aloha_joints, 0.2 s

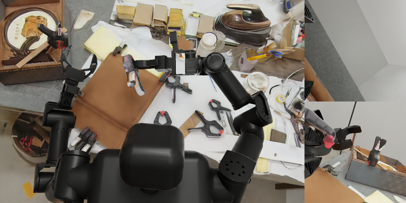R joints -61 -32 52 -85 -132 55 -7, 471 86 257, 4 97 -23, 35 -23 -91, 22. L joints 4 28 7 -105 3 -24 -9, 529 291 292, 85 -33 42, -9 -86 -50, 94. Camera -37 5 1167, 36 0 -93, 4 -100 1
[0.062, 0.490, 0.122, -1.831, 0.052, -0.414, -0.153, 1.00, -1.059, -0.554, 0.902, -1.481, -2.296, 0.961, -0.117, 0.23]

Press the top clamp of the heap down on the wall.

[0.066, 0.471, 0.156, -1.896, 0.120, -0.237, -0.128, 1.00, -1.059, -0.554, 0.902, -1.481, -2.296, 0.961, -0.117, 0.00]
